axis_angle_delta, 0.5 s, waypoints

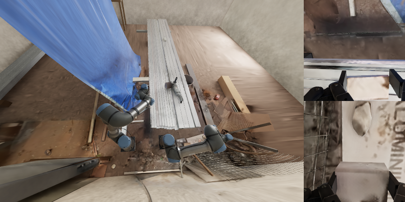R -27 -1016 139, -11 -1 -99, 98 17 -11, 71. L 484 -29 502, -15 -13 -98, 99 -3 -15, 65. Camera -118 -8 1564, 51 -6 -86, -5 -100 4

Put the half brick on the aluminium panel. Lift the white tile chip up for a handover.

right position: 0.1 -1.0 -7.6; rotation: -0.82 0.56 -0.11 1.0; gripper: 3.3
left position: 7.0 -13.0 6.6; rotation: 0.08 -0.23 -0.97 33.5; gripper: 2.5
